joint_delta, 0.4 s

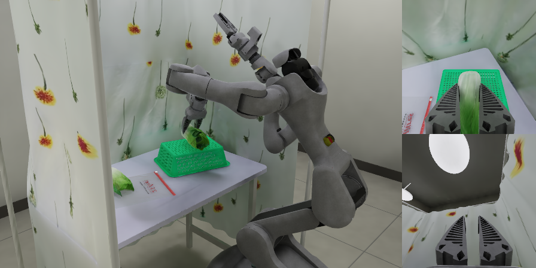R joints -39 6 -6 -170 -3 -47 7, 438 -175 741, 71 11 70, 16 -99 0, 40. L joints -52 20 104 -97 -146 29 55, 569 -118 183, 45 -24 -86, -47 -88 0, 60. Camera -590 1395 857, 55 -76 -34, -81 -58 0

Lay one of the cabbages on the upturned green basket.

R500500500500500500500499 L501240537883464667392495
